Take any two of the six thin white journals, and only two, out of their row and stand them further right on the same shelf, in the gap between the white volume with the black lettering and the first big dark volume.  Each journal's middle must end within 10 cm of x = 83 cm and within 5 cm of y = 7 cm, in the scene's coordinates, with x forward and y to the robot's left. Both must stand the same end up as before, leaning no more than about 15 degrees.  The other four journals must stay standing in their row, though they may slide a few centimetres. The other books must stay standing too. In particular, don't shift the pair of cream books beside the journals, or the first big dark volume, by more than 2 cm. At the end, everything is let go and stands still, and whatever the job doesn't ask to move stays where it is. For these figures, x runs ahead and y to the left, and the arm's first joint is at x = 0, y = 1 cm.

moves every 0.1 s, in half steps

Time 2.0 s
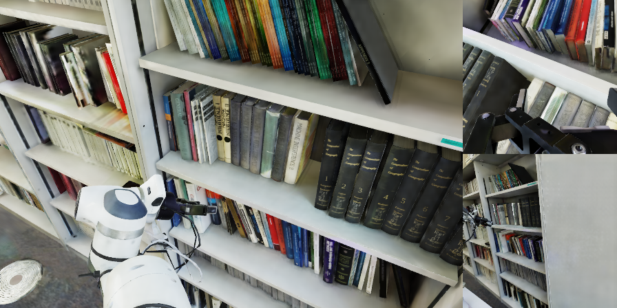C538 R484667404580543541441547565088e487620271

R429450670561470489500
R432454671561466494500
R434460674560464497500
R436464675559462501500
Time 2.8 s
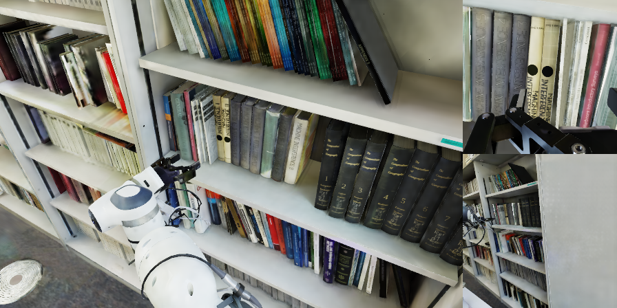C538 R468657447560506580420514559088e489630293

R473490579521482505500
R477490560515486505500
R484492541509492503500
R488492528506494502500
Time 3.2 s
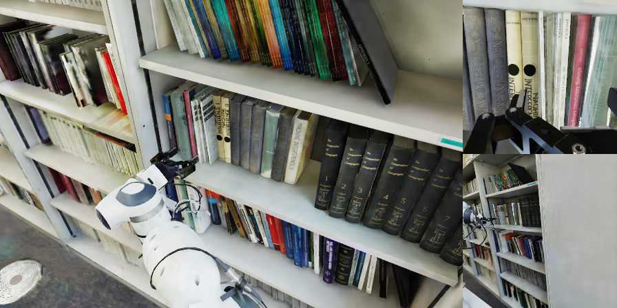C538 R465657454555501583417509555088e489633298

R491492520
R492494516
R495494515
R495496513
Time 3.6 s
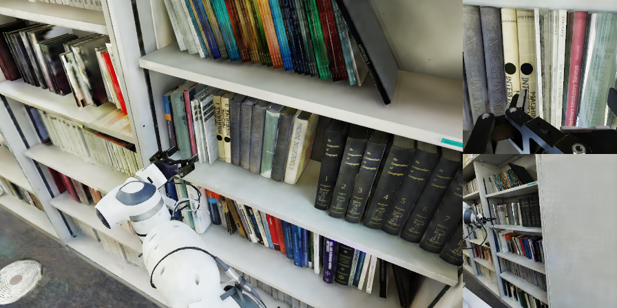C538 R464656455555501584416508554088e489634299

R498498512
R499500510
R498500506
hold
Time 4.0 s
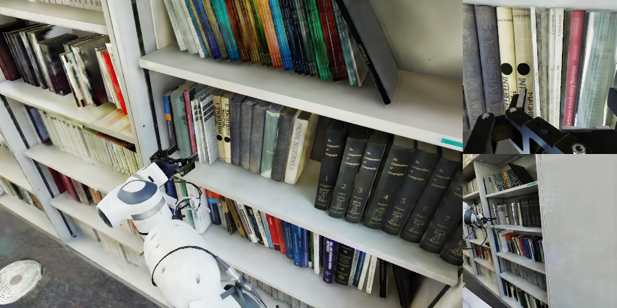C538 R464656456554500584416508554088e489635299

hold
hold
hold
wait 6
R509500503500500500460
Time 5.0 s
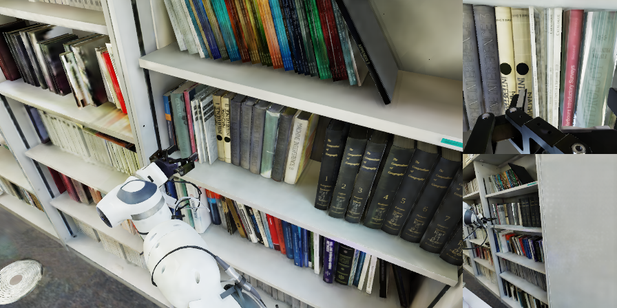C538 R464656457554500584416507554087e488635300

R514502507500500500460
R519502511500500500460
R521502514500498500460
R520502515502496501460
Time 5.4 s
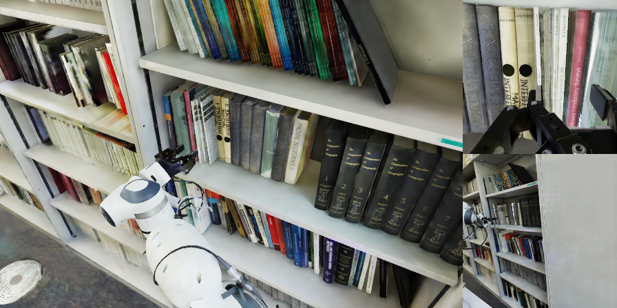C538 R467656458554500584416508554052e489635300

R519502517501496503460
R518504517501498503463
R516504516499498502473
R513504517499498502482
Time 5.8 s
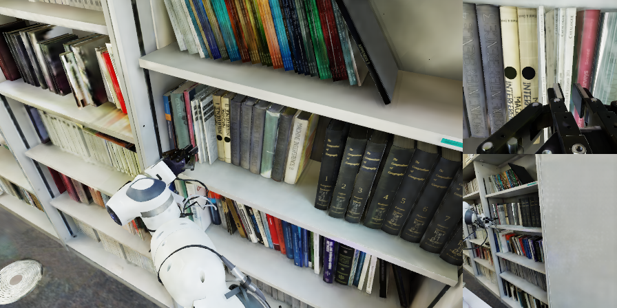C538 R469657459553500585416508553014e490635300

R511504518500498500492
R511504518
R508504520
R508504520
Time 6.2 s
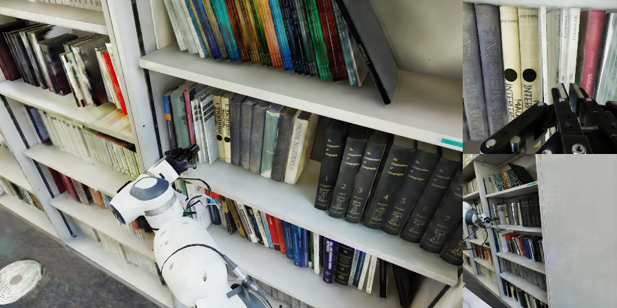C538 R471657461553499585416508553010e490636301

R508502520
R508502520
R507502522
R507502522
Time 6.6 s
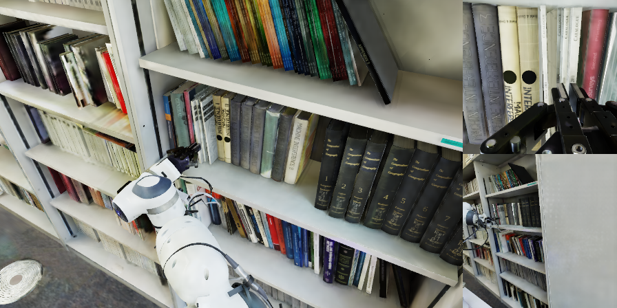C538 R472657463553499585415507553010e491637302

R507502522
R507502522
R507502522
R508502520
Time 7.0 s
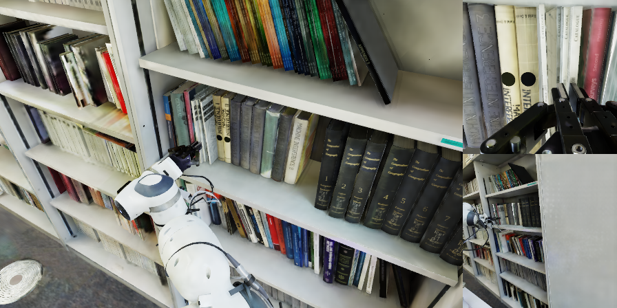C538 R473657464553499585415506553010e491638303

R509504522
R511504523
R513504524
R510506520
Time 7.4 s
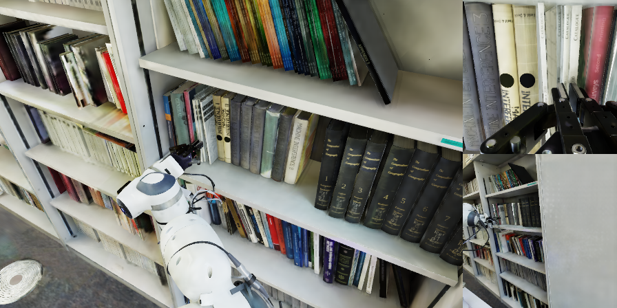C538 R474656466553499585415506553010e491639305

R509506516
R506504513
R505504510
R505504510
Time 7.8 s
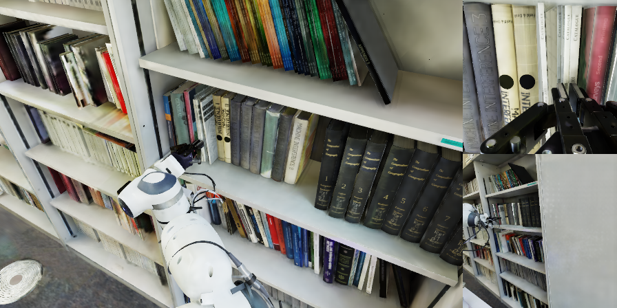C538 R474657467553499585415506553010e491640305

R505504510
R503504510
R504504508
R503504503
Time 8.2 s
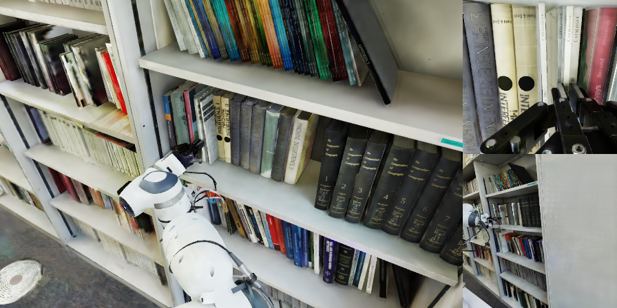C538 R475657468553499585415508553010e491640306

R500502500
hold
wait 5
R499500502
R502500505
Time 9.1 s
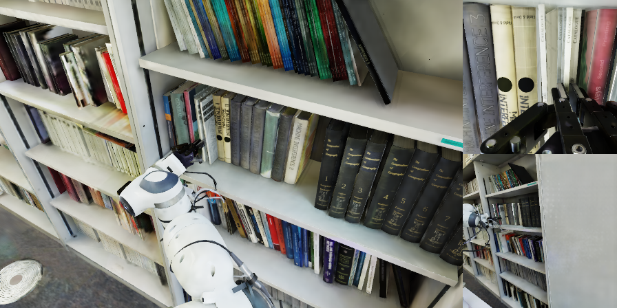C538 R475657468553500585415508552010e491641306

R505500510
R506500513
R506500513
R507500509
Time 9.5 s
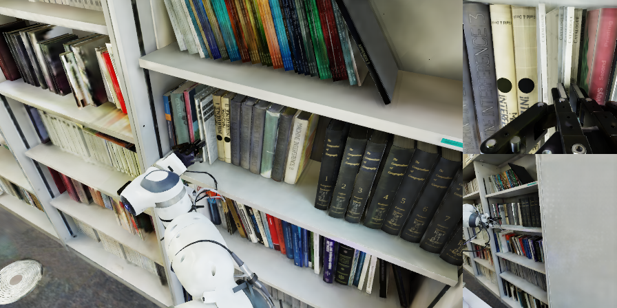C538 R475657469553500585415508553010e492641307

R506500506
R507500505
R505500504
R505500504
R505500504
R505500504
R505500504
R503500503
R503500503500500500490
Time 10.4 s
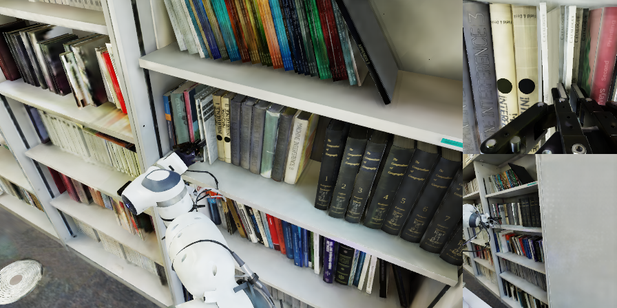C538 R476657469553500585415508552009e492641307

R501502503500500500490
R502502501500500500492
R502502501500500500495
R502502501500500500495
R502502501500500500495
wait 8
R499500496
R498498493
R498496489
R495496484
R493496478
R490496475
R488498473
R484500471
R484500471
R484500471
R484500471
R484500471
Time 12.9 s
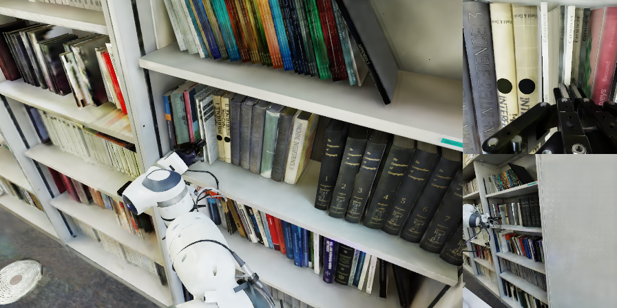C538 R476657469552500585415508552006e492641307

R486500472
R487500476
R491500482
R496500488
